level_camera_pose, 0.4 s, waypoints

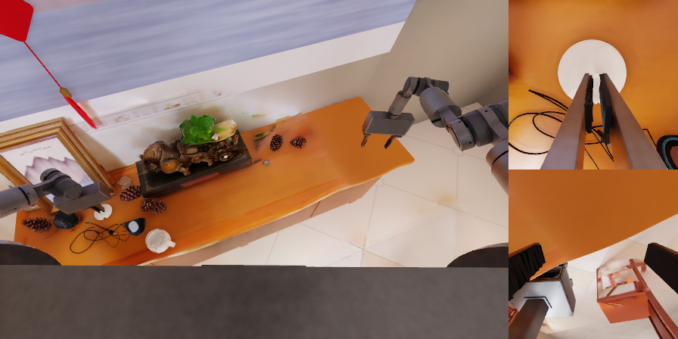R 537 868 638, -1 99 -13, 100 0 -7, 96. L -667 1001 385, 0 100 0, 92 0 39, 6. Base. Camera 1036, 0 86 51, 100 0 0
R634717410499599487600500493096 L333750346500600500592500539006 B500500500

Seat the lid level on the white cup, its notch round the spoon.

L336745345500600500592500539001
